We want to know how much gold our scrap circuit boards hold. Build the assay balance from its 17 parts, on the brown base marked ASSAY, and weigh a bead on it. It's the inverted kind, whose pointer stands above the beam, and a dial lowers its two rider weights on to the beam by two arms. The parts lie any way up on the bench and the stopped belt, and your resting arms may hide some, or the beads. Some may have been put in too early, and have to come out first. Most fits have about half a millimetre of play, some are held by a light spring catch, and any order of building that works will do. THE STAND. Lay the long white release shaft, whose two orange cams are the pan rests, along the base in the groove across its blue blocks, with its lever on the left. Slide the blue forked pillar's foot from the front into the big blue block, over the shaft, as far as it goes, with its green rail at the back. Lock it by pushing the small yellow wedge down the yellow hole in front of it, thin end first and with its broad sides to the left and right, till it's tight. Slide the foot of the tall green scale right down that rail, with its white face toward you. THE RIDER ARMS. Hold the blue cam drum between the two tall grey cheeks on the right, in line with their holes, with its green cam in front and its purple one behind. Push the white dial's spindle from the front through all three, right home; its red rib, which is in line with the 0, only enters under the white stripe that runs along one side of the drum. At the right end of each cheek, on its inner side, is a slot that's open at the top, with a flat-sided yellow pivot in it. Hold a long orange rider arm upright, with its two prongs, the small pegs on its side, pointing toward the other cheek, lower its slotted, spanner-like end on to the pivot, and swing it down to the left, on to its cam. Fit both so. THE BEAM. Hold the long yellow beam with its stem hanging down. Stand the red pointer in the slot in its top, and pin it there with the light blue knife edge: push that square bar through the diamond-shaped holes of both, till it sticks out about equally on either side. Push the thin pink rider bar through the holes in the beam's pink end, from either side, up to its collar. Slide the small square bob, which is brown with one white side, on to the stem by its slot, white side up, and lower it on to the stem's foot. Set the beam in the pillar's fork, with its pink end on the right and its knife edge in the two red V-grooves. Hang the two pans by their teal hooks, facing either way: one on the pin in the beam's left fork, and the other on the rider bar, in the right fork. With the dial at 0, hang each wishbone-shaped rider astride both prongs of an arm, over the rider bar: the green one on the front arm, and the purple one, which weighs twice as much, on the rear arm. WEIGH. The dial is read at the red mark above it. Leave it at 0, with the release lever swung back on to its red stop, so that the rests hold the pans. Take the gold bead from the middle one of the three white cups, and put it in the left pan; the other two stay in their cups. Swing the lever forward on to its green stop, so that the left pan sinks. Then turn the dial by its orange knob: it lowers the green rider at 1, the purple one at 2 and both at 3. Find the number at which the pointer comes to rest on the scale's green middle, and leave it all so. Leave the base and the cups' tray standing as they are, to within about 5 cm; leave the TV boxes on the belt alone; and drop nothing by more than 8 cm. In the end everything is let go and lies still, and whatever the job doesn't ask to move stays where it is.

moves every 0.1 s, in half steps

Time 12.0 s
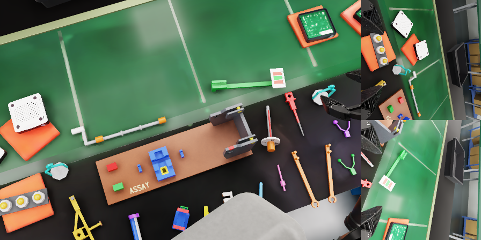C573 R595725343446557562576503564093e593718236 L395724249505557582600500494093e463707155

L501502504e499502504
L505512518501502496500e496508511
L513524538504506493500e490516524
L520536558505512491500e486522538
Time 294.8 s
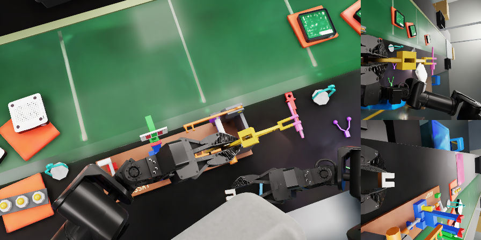C573 R536769277415551488486500599028e640669266 L533704298589534531529511405008e425705216

L506504454531544528493e468468530
L495518448532544533493e468466528
L483534447528546538493e468464523
L469546444524546543493e470464524
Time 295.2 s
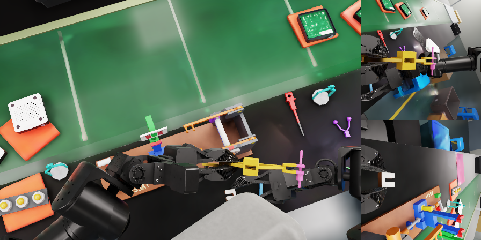C573 R536769277415551488486500599028e640669266 L532708286585552510490535407008e419699221

L454554452524542545493e471464520
L440560458521538548493e472464515
L428560467516534549493e475466513
L422554474515530546493e477468512
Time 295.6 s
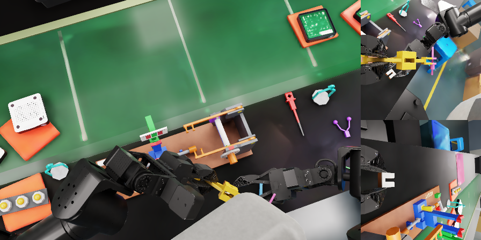C573 R536769277415551488486500599028e640669266 L518719278563577499452538421008e414692225

L420548482512524543493e479472506
L424540487509520538493e484476505
L437530493507516531493e487480507
L451522497505510525493e490484505
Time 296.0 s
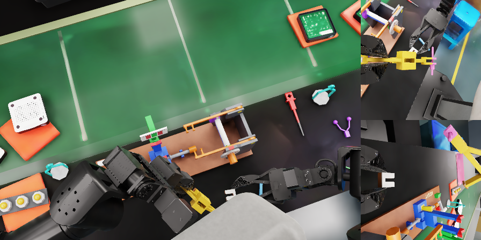C573 R536769277415551488486500599028e640669266 L504727276541591497433528431008e411687226

L469512499504506516493e493490502
L488506498e498496499
hold
hold
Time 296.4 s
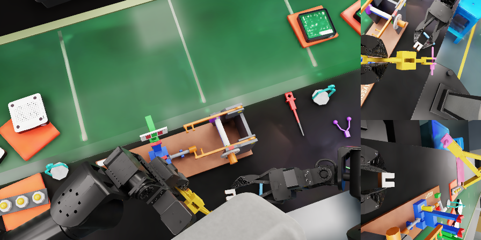C573 R536769277415551488486500599028e640669267 L502728276536593497430525433008e411686227

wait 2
R481480500505490504490e498500506
R438432504520466510490e492498519
R401380515541440517490e485492535
R392352525558426516490e480488546
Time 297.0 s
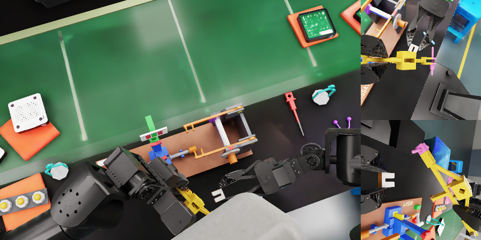C573 R524753276419550470456481587028e638668271 L502728276536593497430525433008e411686227

R415360532569430507490e480480546
R443384537566444502490e482478538
R468424530546466500490e488484526
R485466516519486500490e495494511
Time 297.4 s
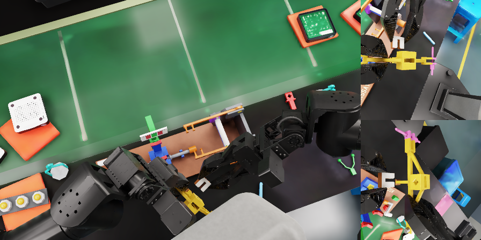C573 R515735281430562465431454556028e635664277 L502728276536593497430525433008e411686227

R494492505
R497500503
R497500503
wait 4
R498502499
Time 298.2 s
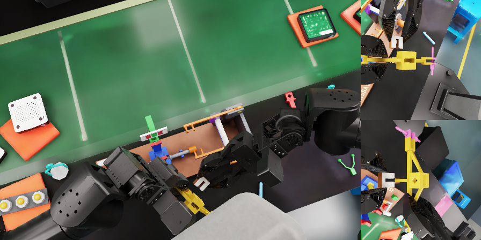C573 R514734281431563464430453554028e635665278 L502728276536593497430525433008e411686227

R495502496502502501490
R494504494
R495504490501502498490
R496506492
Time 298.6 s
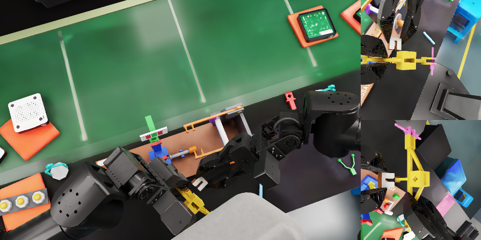C573 R513734281430564467431453554028e635665278 L502728276536593497430525433008e411686227

R493502487
R493504489501500498490
R493504489
R495502488
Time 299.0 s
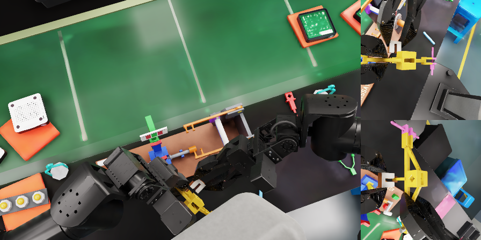C573 R511735280431564467430453554028e634665278 L502728276536593497430525433008e411686227

R495504490
R497504491
R498502493
R499502496
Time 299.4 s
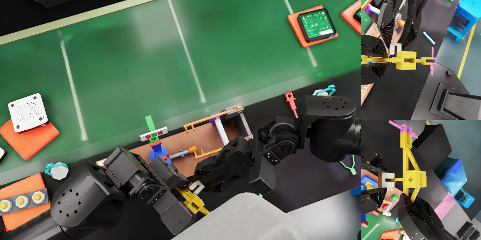C573 R511735279431564467430453554028e634666278 L502728276536593497430525433008e411686227

R499500496
R501500496
R501500496
hold
hold
hold
hold
hold
R501500498
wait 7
R499502497
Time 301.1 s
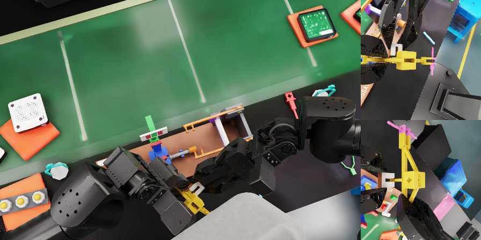C573 R511735278431564467430453554028e634666278 L502728276536593497430525433008e411686227

R495504494
R495502494
R494500494
R492500493
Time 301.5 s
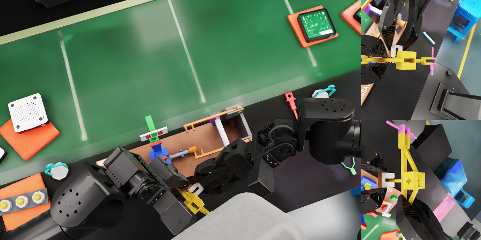C573 R510736278431565467430453554028e634666278 L502728276536593497430525433008e411686227

R494500494
R494500494
R492502493
R494500492
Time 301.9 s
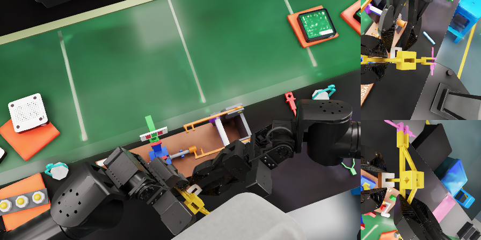C573 R509736277431565467430453554028e634667278 L501728276536593497430525433008e411686227

R494500492
R494502492
R494500492
R494500492
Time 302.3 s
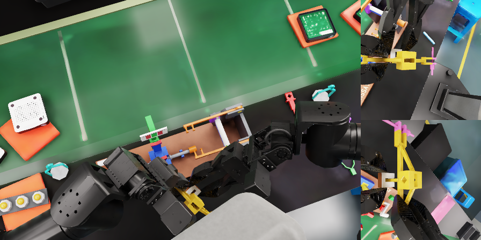C573 R509736276431565467430453554028e633667278 L501728275536593497430525433008e411686227

R492502491
R494502494
R494500492
R494502492
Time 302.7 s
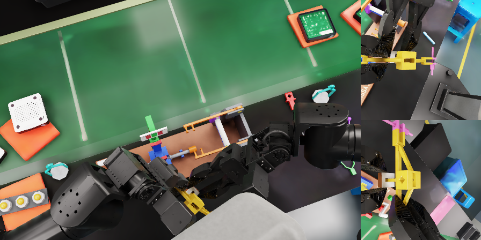C573 R508736276431565467430453554028e633668279 L501728275536593497430525433008e411686227

R494500492
R494500492
R492502491
R494502492
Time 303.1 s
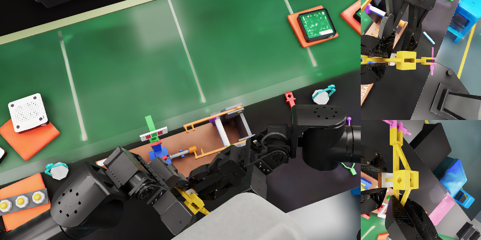C573 R507737275431565467430453554028e632669279 L502728275536593497430525433008e411686227

R497500495
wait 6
R497502501
R497506503
R498508506
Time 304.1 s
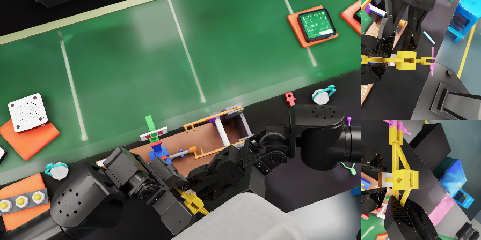C573 R506737275431564467430453554028e632669279 L501728275536593497430525433008e411686227

R498508506
R498508506
R498508506
R499504504
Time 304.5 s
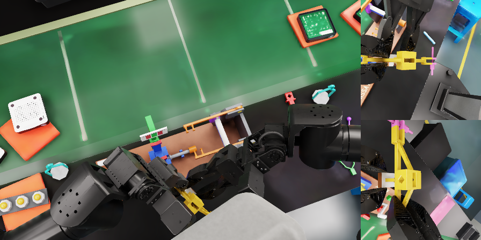C573 R506739275431564467430453554028e631670280 L501728276536593497430525433008e411686227

hold
hold
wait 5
R500502500502502501517
R500502500502502501517
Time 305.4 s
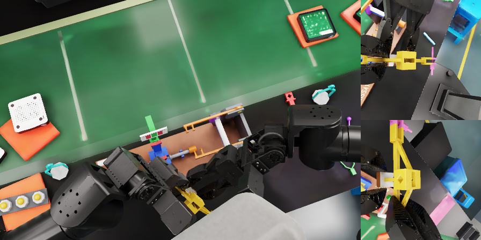C573 R505739275431564467431453554034e631670280 L502728276536593498430526433008e411686227

R502502501500500500514
R503502505501500498505 L494502498
R501500504 L496502499
R499498504 L496502501
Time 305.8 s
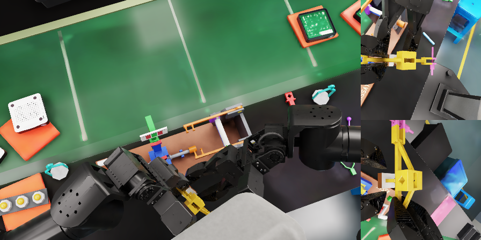C573 R506739275431565467430453554043e631670280 L502728276536593497430525433008e411686227

hold
hold
R505494504
R511490505
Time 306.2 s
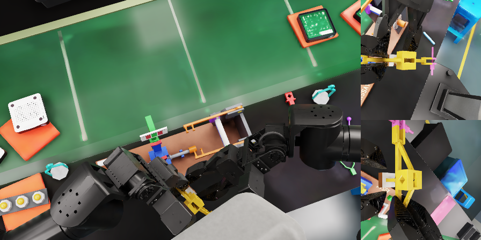C573 R506739276431565467430453554043e631670280 L501728276536593497430525433008e411686227

R517484507
R520482508
R522482511
R520482510
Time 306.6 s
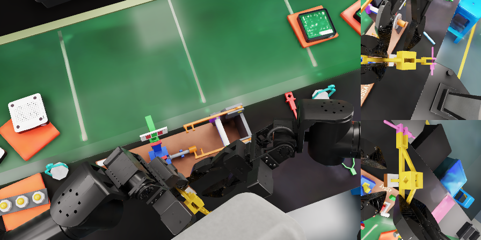C573 R510735278431565467430453554043e634666278 L501728276536593497430525433008e411686227

R513466506
R504450501
R499444502
R500446500
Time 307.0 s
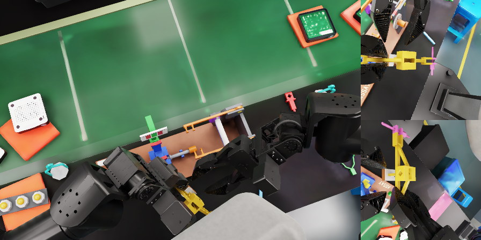C573 R511725278431565467430453555043e636662277 L501728276536593497430525433008e411686227

R500468500
R500490500
hold
hold
R509506513504500499500e503496497
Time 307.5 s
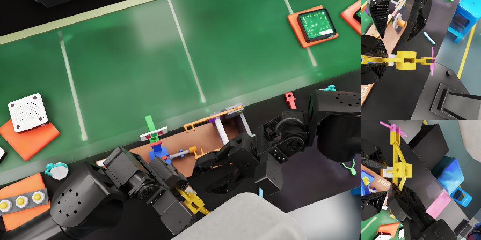C573 R511723278431565467430453554043e637660277 L501728276536593497430525433008e411686227

R526520550520498498500e506490495
R553538594535494494500e508482494
R584552622544490486500e511476491
R616562634548488479500e512474487
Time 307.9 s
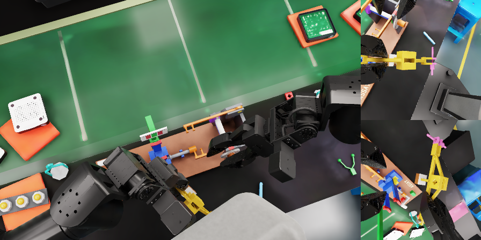C573 R524731297437576482424445534043e639656275 L501728276536593497430525433008e411686227

R638564629546486474500e515472486
R646560610539488470500e513476485
R631546584527490473500e510482486
R586526547514494481500e507490492
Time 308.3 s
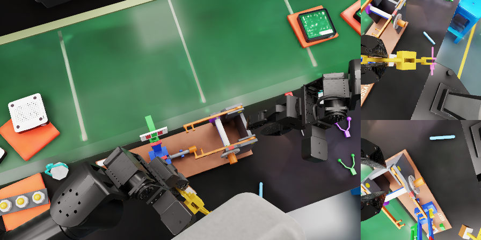C573 R551742317454589497412455513043e641652273 L501728276536593497430525433008e411686227

R535510521507500492500e503496497
R508502502
hold
hold
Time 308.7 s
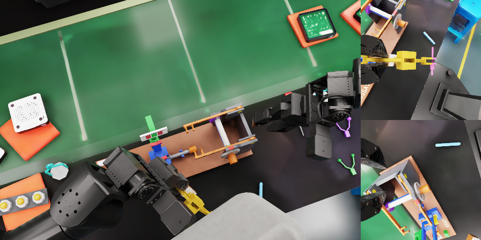C573 R554742318456590498411456513043e641652272 L501728276536593497430525433008e411686227

hold
R504508508501498498500e496504505
R513524525506494495500e489510515
R526546546511488491500e481520528
R540566560513484485500e472526537
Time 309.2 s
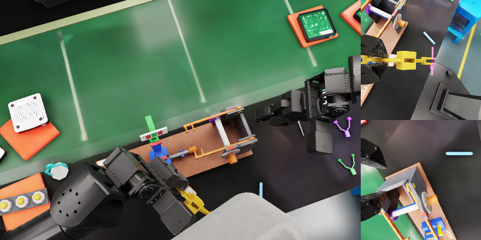C573 R557747323459591500409459506043e639653275 L501728276536593497430525433008e411686227

R553580571513482479500e462530547
R567586573513478473500e455530551
R579584570511478470500e451528550
R587578565508480467500e448526547
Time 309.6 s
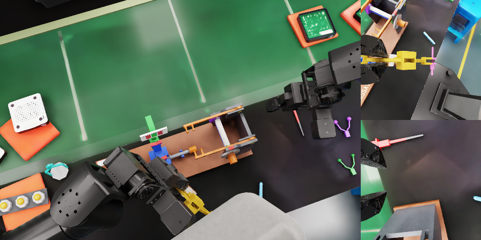C573 R574766339480598505403480485043e630660286 L501728276536593497430525433008e411686227

R590566555504482466500e448522545
R579548543501484469500e453518538
R563530532499488477500e462512528
R538516520500494485500e476506518
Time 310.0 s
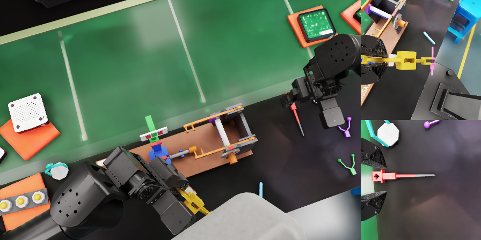C573 R588775346498600504403499475043e621663292 L501728276536593497430525433008e411686227

R516506509500498494500e492502506
hold
hold
hold
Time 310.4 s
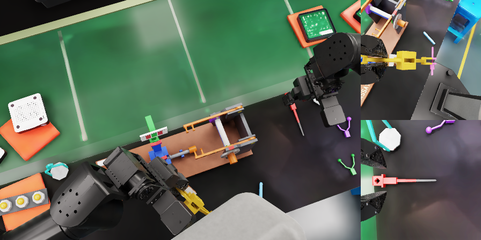C573 R590776348500600504403501474043e620664293 L501728276536593497430525433008e411686227

hold
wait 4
R500504500500500500487
R500506500500500500487
R498508499500500500490
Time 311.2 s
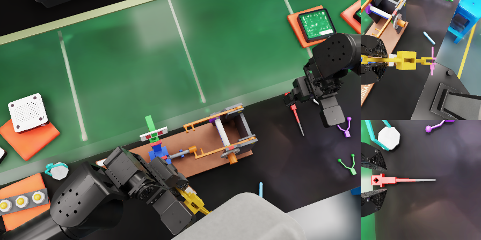C573 R590777347500600504403501474034e620664293 L501728276536593497430525433008e411686227

R499510502
R500510500
R502510501
R500510500
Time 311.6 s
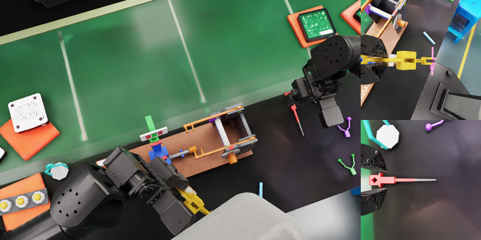C573 R590779348500600504403501474031e619665293 L501728276536593497430525433008e411686227

R500510500
R500510500
R500510500
R500510500
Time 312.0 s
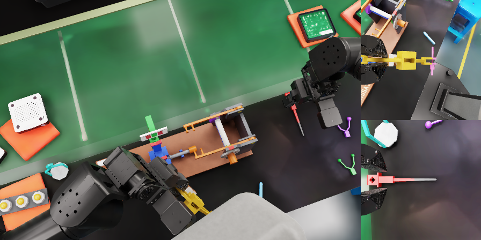C573 R590780348500600504403501474031e618666294 L501728276536593497430525433008e411686227

R500510500
R502510501
R500508500
R500508500
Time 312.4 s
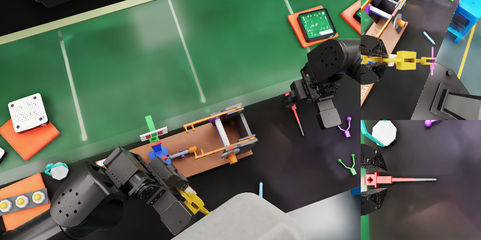C573 R590782348500600504403501474031e618666294 L501728276536593497430525433008e411686227

R499508502
R502508501
R502508501
R502506501
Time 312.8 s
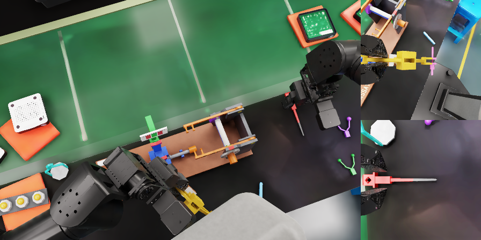C573 R590784348500600504403501474031e617667294 L501728276536593497430525433008e411686227

hold
hold
hold
hold
R500500500500500500469
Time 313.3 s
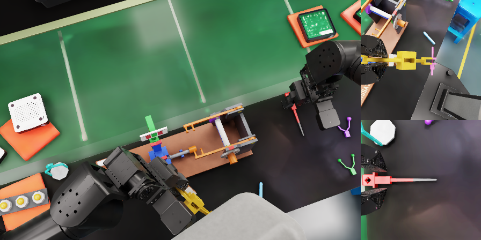C573 R590784348500600504403501474026e617667294 L501728276536593497430525433008e411686227

R500500500500500500469
R500500500500500500480
R500500500500500500487
R500500500500500500488
R500500500500500500487
R500496500
R500492500
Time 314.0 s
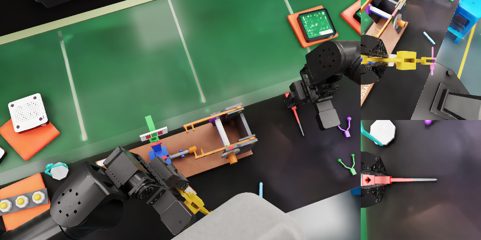C573 R590784348500600504403501474013e617667294 L501728276536593497430525433008e411686227

R498490499
R499488502
R499472502
R499458502
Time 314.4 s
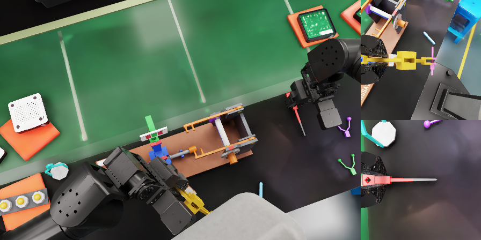C573 R590780347501600503403502474013e618666294 L501728276536593497430525433008e411686227

R498470506
R496488505
hold
hold
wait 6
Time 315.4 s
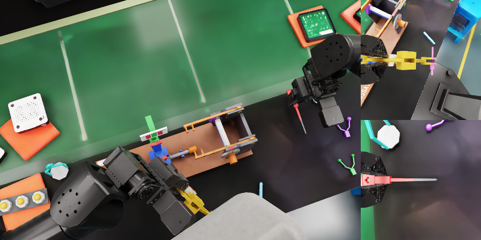C573 R590778348500600504403501474013e619665293 L501728276536593497430525433008e411686227

R499498497499502502490e503500499
R493496489497504503490e508498496
R488492477496506507490e514496490
R480488464494508513490e524492484
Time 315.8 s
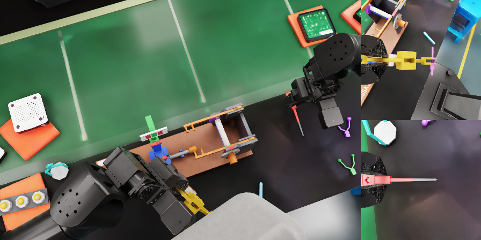C573 R587776345496600502403496478013e621664292 L501728276536593497430525433008e411686227

R476482455491512516490e532488478
R471474445488514517490e535486475
R469466438488516519490e539484468
R465458431485518521490e543482463
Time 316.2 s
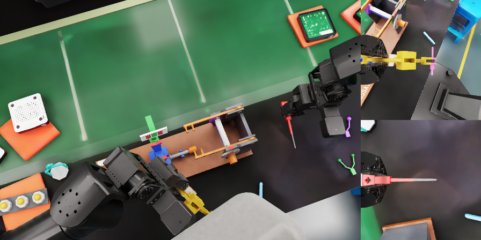C573 R580769333481598494402481490013e629660286 L501728276536593497430525433008e411686227

R462448426483520520490e544478459
R460440421481522521490e543476457
R459430416476522522490e542472452
R460422412475522521490e541470450
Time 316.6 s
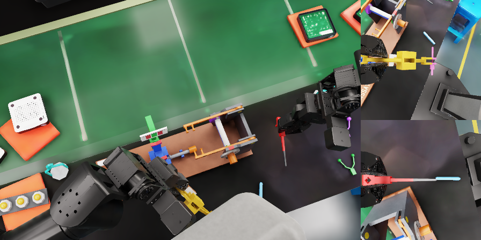C573 R571754317464592484407465511013e638655277 L501728276536593497430525433008e411686227

R461418415475522521490e540468445
R465412412473522521490e536466444
R464408413471520520490e532466443
R465408416469518518490e527466446
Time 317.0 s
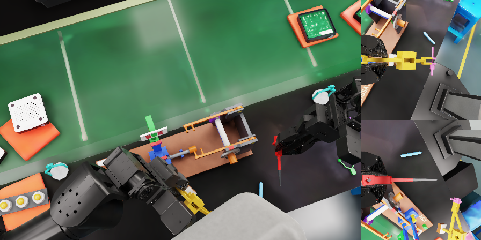C573 R562735299446580473417456533013e645648265 L501728276536593497430525433008e411686227

R468408421470518516490e523464446
R472410422470516516490e521464446
R474416427471514514490e515466450
R476422436473512513490e512470455
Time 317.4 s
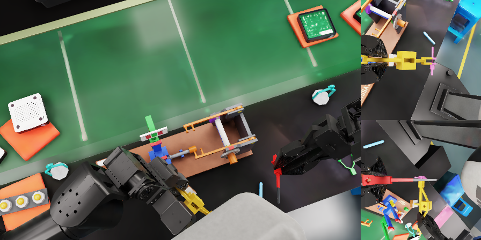C573 R556716284434566464427456552013e649641255 L501728276536593497430525433008e411686227

R480430444476510511490e509472459
R483440453479508508490e506476466
R487452462482506505490e504480472
R489466474488504505490e502486480
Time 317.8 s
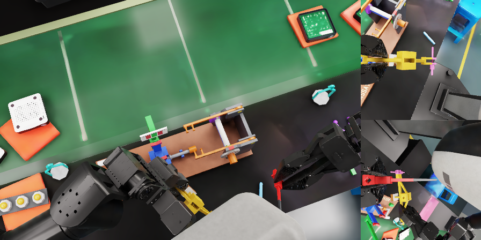C573 R552704275429557459432460562013e650637249 L501728276536593497430525433008e411686227

R495482484493502502490e502492488
R500494494e499496496
hold
hold
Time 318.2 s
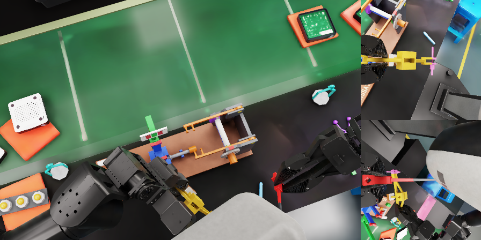C573 R552702273428555458433461563013e650636247 L501728276536593497430525433008e412686228

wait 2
L523496513502502494493e508500515
L581486548507510483493e530498558
L649472580515520473493e562488605
L689462586520526470493e587468632
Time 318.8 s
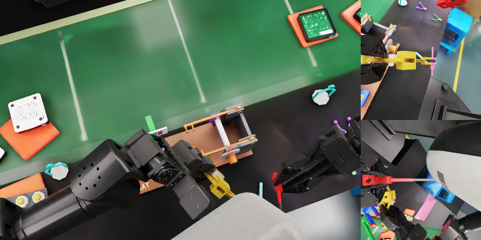C573 R552702273428555458433461563013e650636247 L523724287550587500430540442008e419684240

L694460570520528475493e598448631
L663470548515526484493e592440608
L603484526511516493493e565454568
L541498510504506499493e529480528
